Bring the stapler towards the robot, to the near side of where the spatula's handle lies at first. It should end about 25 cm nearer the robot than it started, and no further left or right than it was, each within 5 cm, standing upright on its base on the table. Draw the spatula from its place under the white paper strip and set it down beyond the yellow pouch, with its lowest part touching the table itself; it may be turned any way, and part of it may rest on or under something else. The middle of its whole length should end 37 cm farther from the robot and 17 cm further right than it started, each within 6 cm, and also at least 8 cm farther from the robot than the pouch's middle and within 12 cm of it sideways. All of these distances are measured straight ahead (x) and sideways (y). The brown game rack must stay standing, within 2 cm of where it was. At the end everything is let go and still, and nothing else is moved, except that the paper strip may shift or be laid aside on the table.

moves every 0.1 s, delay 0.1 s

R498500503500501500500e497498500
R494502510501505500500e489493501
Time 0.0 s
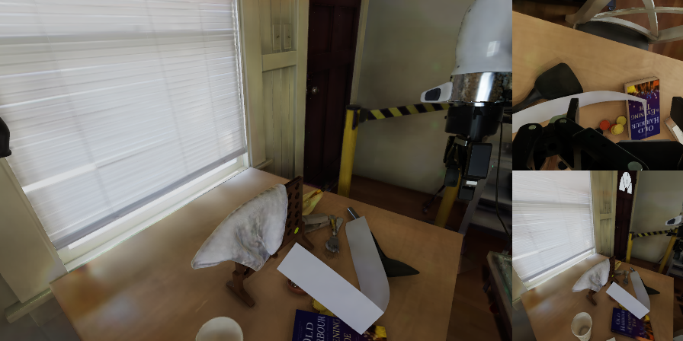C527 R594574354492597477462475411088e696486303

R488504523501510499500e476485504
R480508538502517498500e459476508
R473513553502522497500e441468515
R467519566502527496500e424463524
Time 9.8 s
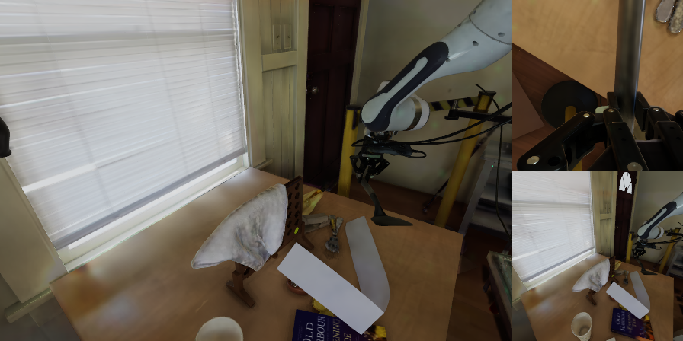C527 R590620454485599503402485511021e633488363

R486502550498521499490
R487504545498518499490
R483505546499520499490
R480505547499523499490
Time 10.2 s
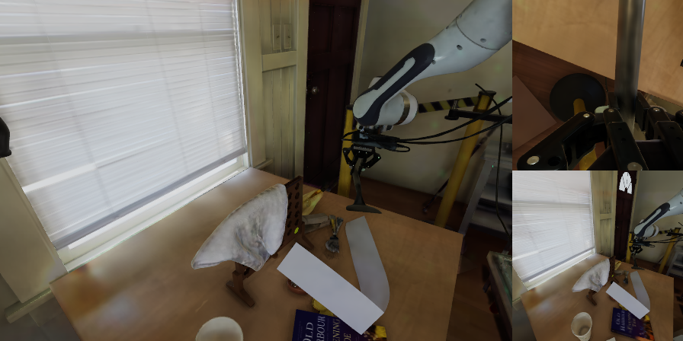C527 R587619466486599505406485529021e629492367

R483505537499518499490
R478505536498519499490
R474505535498522499490
R465504534498522499490
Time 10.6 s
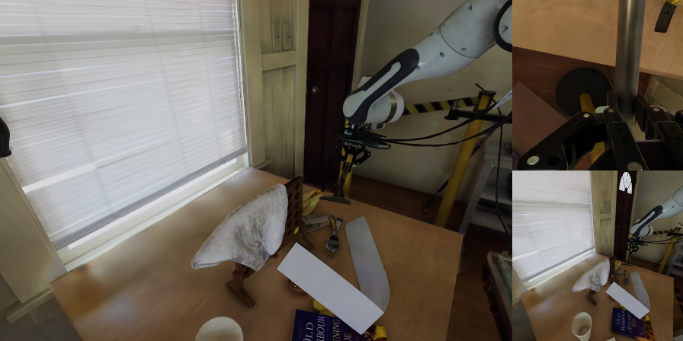C527 R582618474487599507412485546021e625497371

R458504532499519499490
R453505529499517499490
R451506522499515499490
R450507516499514499490
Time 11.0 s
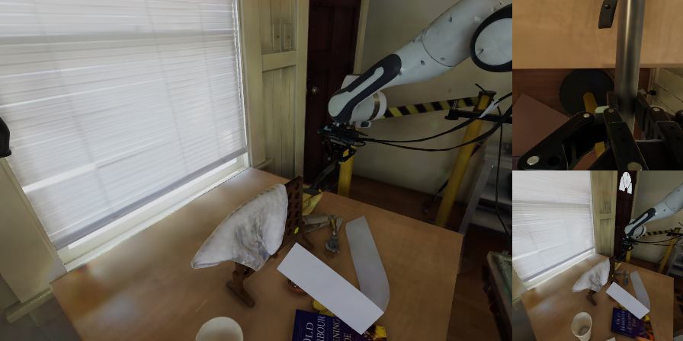C527 R569617480489599509424485563021e618504374

R450507512500513499490
R464507510500509499490
R464507507500509498490
R464507505499509498490
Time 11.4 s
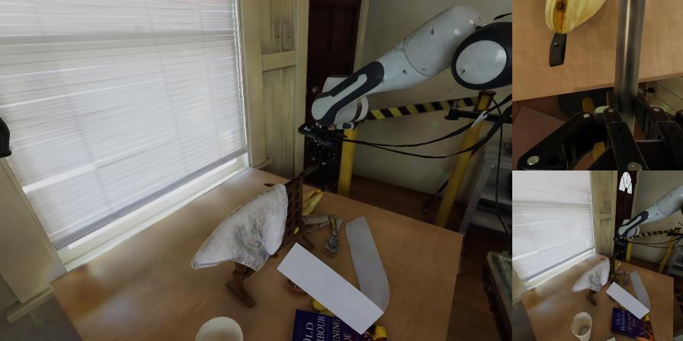C527 R555618481489599510431485570021e612510374

R459506503499510498490
R466506503500508498490
R465510503500509498490
R464515502500510498490
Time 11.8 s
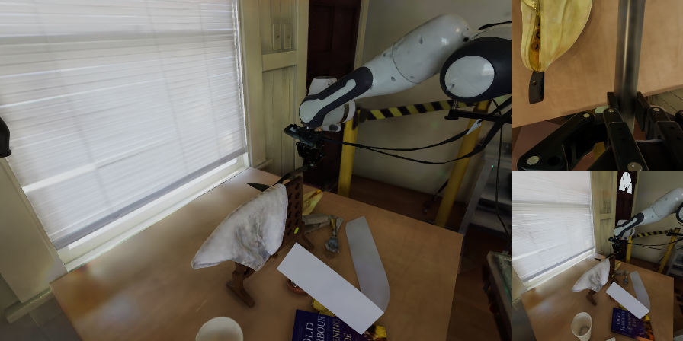C527 R544618479490599511437485576021e607515374

R460518502500512498490
R468517503500509498490
R473527504500507498490
R478536506500505499490
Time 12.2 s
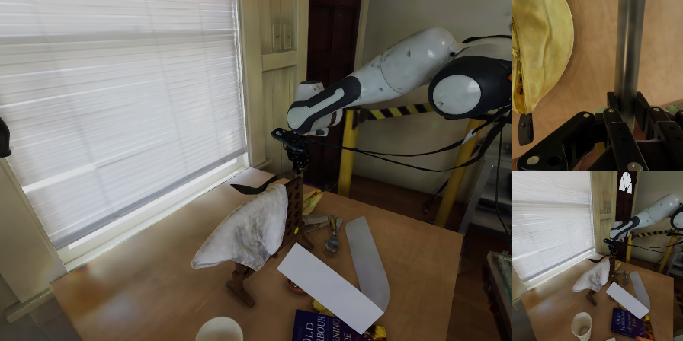C527 R533621477491599511444486582021e602522374

R481542507500504499490
R485537507
R488535508
R491531508
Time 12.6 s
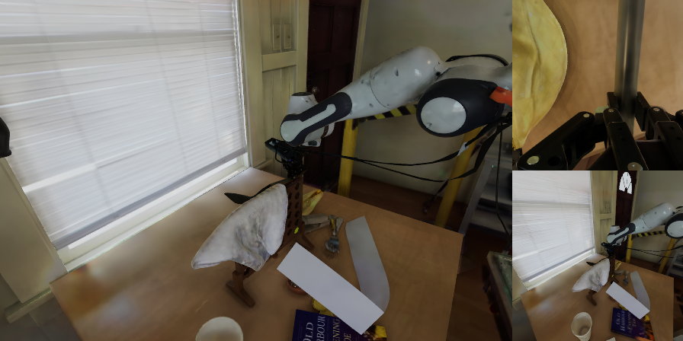C527 R529631476493599511446487583021e599529375

R494528508
R495526508
R495523509
R495519509
